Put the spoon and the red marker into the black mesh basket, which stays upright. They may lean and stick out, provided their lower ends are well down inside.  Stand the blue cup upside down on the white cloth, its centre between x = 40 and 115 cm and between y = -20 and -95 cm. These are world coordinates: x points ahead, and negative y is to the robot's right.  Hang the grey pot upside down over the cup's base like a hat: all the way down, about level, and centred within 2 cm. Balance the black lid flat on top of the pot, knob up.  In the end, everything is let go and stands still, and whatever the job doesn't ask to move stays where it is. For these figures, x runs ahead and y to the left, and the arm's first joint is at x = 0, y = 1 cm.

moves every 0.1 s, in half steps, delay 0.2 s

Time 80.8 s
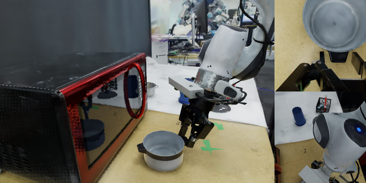C520 R527586367466594493480500598052e593440358

R503496496498500500462
R507496497498500500462
R507496497498500500462
R503496496
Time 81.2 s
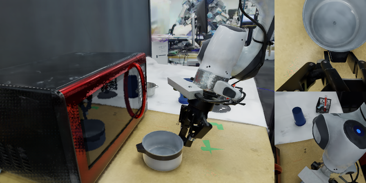C520 R526586367467594493479500598038e592440357

R503496496
R502498498
hold
R505464497500510500490
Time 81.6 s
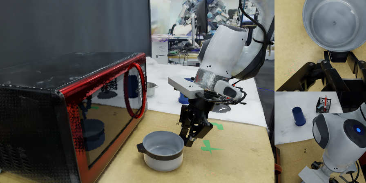C520 R527586367467594493479500598038e592439357

R507430495500518500490
R512426490500534500490
R516432487500546498490
R523448484501554496490e559426487
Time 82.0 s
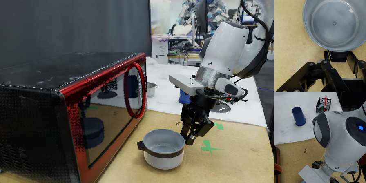C520 R527583366466594493483502599038e593437356

R531464483501558494490
R535470486501560494490
R534472489501560496490
R532470493501560496490
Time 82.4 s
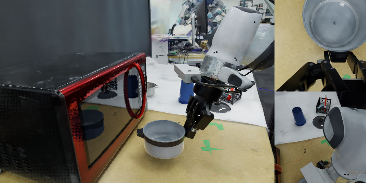C520 R528576363466594499507503600038e599428354

R527468494502560498490
R525466494502560498490
R523464494504560499490
R523462496505560497490
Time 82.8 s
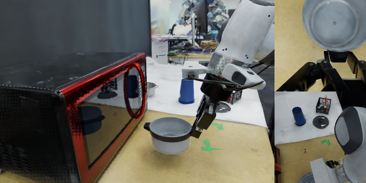C520 R532573360469595506536505593038e606422354

R523462496505560497490
R523462496505560497490
R523462494507560497490
R523464494507560497490
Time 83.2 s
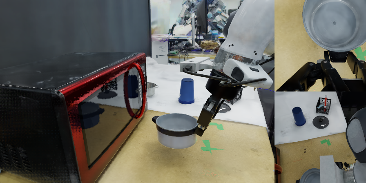C520 R535570357474596513560506579038e608417350

R522462491507560497490
R522462491507558497490
R522462491507558497490
R522462491507558497490
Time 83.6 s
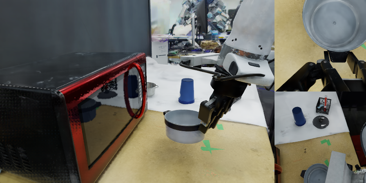C520 R538567355480596518581506559038e610413344

R524462492507558497490
R524462492507558497490
R524462492507558495490
R524462492507558495490
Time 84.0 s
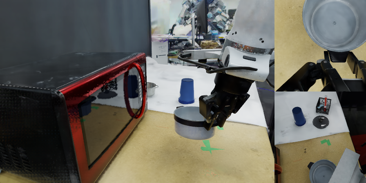C520 R541563352487597521594505534038e612409338

R524462490507558495490
R524464492507558497490
R526466492507558497490
R527468498508558501490
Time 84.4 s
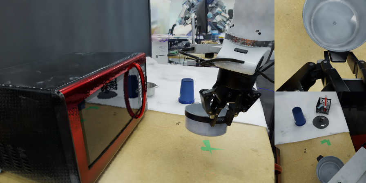C520 R543560349495597523600503505038e614405333

R528470505512558504490
R532472513515556509490
R533476520516554511490
R535480532519552517490
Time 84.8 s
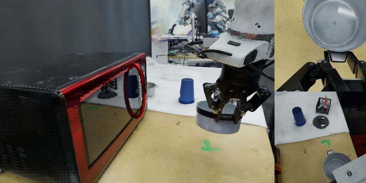C520 R547557348500597523597505477038e616403329

R534482542523550520490
R532486550526546527490
R530490554527542531490
R527494557527540533490
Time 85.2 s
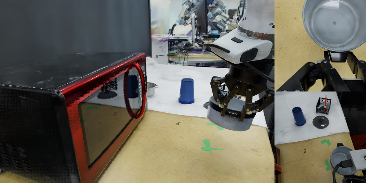C520 R552556352500595530587515453038e618401326

R527494557529538535490
R523494559529538535490
R522494560531538536490
R519494566533538536490
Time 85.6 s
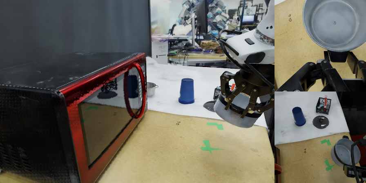C520 R558557359494591541572533439038e619401326

R517496568533538536490
R517496570533538536490
R515500569533536536490
R515502567532536538490
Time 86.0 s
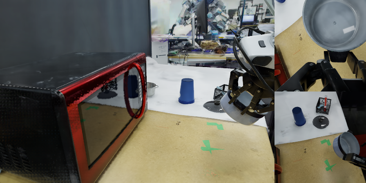C520 R563557367490583554552551432038e619401327

R513504565532536538490
R512506565530536537490
R510506564530534537490
R510506564530534537490
